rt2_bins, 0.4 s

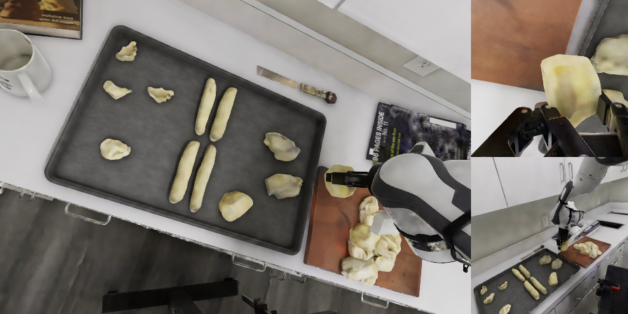R 522 -278 100, 19 12 -97, 4 99 13, 45. Camera 449 200 724, 19 -32 -93, -7 -95 32

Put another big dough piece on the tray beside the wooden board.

0 141 164 126 127 131 126 242
